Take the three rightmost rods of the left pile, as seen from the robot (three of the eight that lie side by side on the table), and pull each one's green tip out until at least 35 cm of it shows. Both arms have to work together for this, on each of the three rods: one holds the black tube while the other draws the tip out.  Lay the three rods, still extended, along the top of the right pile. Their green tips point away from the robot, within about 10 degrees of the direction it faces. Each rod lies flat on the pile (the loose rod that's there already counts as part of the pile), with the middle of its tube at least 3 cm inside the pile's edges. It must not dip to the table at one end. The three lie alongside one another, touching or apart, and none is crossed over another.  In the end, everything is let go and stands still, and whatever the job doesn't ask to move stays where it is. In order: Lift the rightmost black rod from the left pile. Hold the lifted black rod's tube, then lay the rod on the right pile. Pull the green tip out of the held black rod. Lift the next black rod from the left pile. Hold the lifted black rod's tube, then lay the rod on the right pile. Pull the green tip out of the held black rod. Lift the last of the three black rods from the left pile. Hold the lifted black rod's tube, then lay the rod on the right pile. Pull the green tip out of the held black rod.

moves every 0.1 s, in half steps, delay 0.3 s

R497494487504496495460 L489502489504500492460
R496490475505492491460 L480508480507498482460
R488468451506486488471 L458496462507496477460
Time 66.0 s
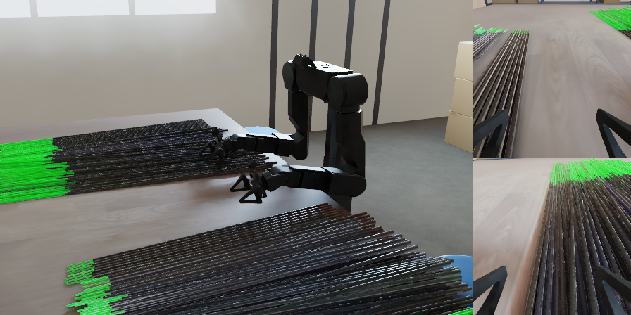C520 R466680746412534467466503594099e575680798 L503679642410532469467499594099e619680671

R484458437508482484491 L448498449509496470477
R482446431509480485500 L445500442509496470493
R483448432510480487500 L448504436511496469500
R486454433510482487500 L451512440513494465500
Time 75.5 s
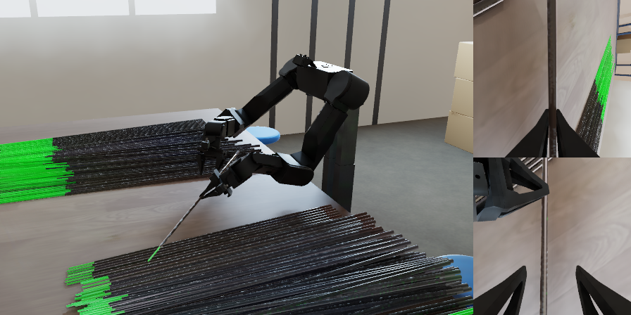C520 R477668661486586452403499525055e498636762 L472676635418557496443419517008e569673677

R513524490 L505492491493500501493
R513522490 L504492492
R515524491 L501494502e512502476
R520526490 L499498506e515502471
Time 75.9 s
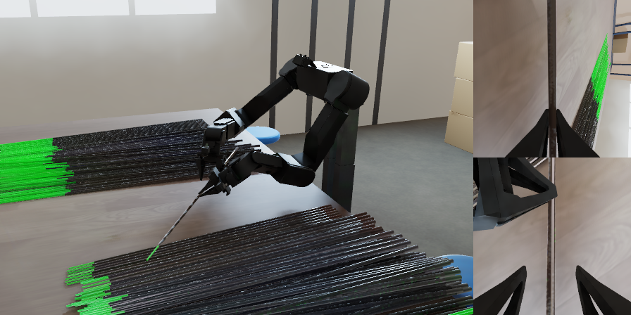C520 R477672660486586452403499525055e498636761 L471675637417556497444418516008e570673675

R521528488
R524526489 L502500493
R524518489
R525512486 Le507500482
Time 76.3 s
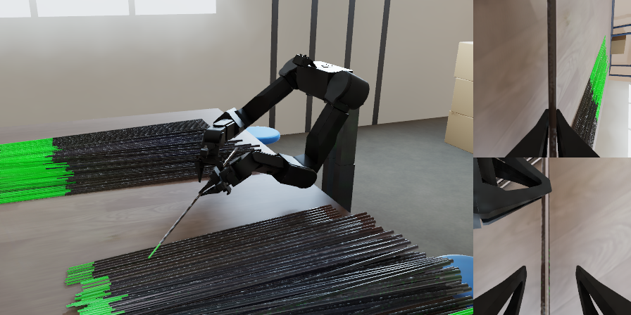C520 R476675660485586452403498526055e498636761 L471674636417555496445418515008e572673673

R525510486 Le507500482
R523510487
R523510487
R519508488
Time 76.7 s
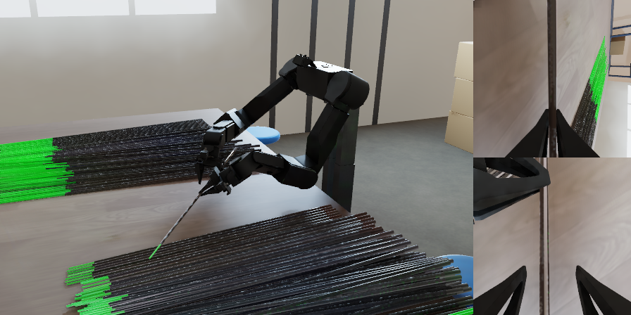C520 R476676661485586452403498526055e498637761 L471674636416555496445418515008e572673671

R509504493
hold
hold
hold
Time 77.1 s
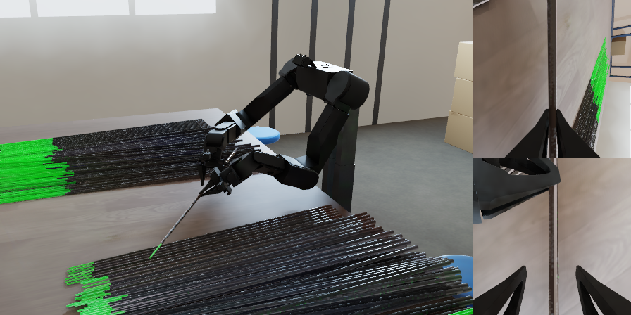C520 R478677659487586452403499525055e499638760 L471674636417555495445418515008e573673670

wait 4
R496500501500500500470
R492500503499500498470
R492498503500500500460
R492496503500500500476 Le503500490
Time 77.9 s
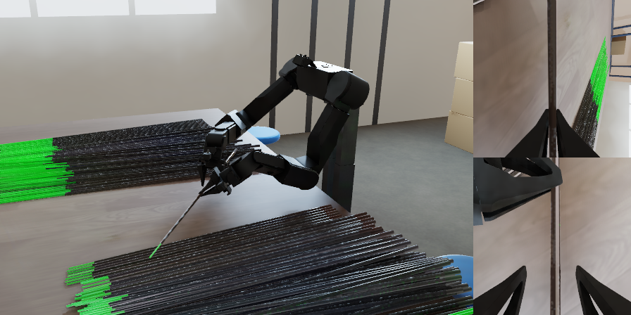C520 R478678659487587452403499524049e499638760 L471674636417555496445418515008e573673670

R496494501500500500491 Le503498490
R496492501498500501492 L498496501
R497492500498500501492 L498496501
R498492501500500500492 L498496501
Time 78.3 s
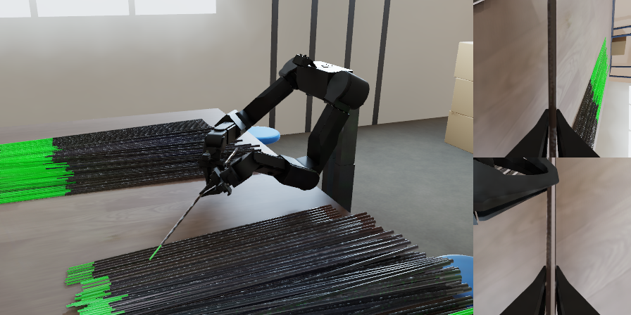C520 R478678659487587452403499524009e499638760 L471675636417555496445418515008e573674670

R497492500 L498496501500500500514
R496494501 L498496501500500500511
L499498498500500500509
L500502500
hold
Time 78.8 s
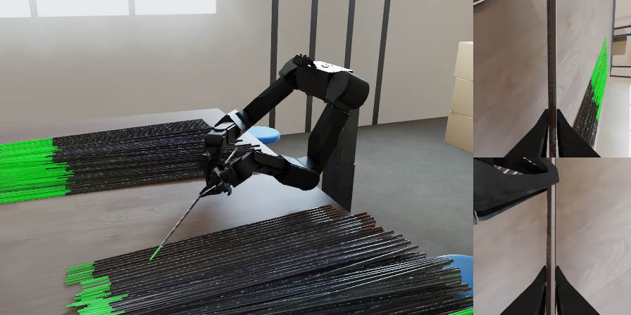C520 R478678659487587452403499524009e499638760 L471675636417555496445418515013e573673669

hold
R501496524 L497500492500500500540
R506494546 L495498486500500500540
R512492567498496501492 L494498479500498500530
R515502582 L489492476500498500510
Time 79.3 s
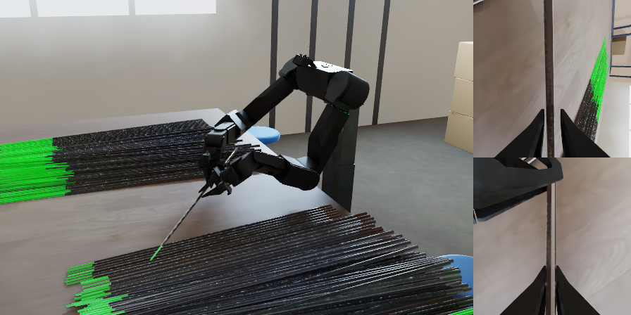C520 R478678659487587452403499524009e499638761 L471675636417555496445418515024e573673669

R517502578 L487490477e493488468
R520494571497498500492 L491490472e495488464
R520488571497496500492 L495494468
R518490572 L491494479
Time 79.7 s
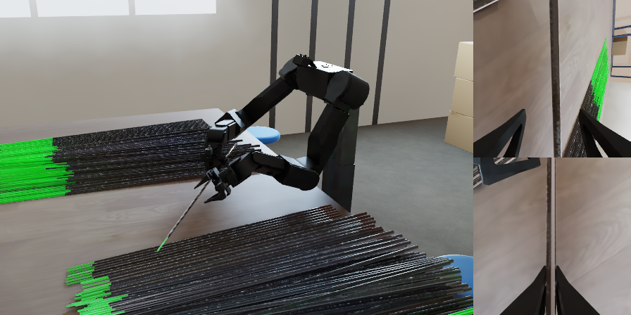C520 R479677671487587453403498523009e499640772 L470674634417555496445418515060e573673667

R516494576497498500492 L490492480501498502500
R519496576 L493492475503496500500
R518496575500496500492 L496492472
R518494575 L498490468500494500500
